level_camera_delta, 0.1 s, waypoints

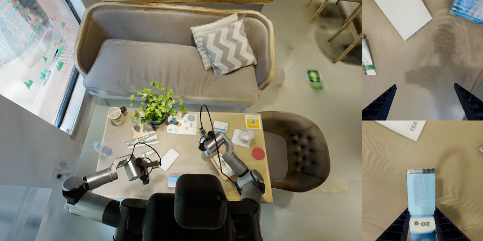R 172 1290 342, -11 97 23, 91 1 42, 37. L -214 1263 166, 16 99 5, 30 0 -95, 95. Camera 1355, 0 92 38, 100 0 0

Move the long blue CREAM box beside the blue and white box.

R452485460500477500494 L500500500
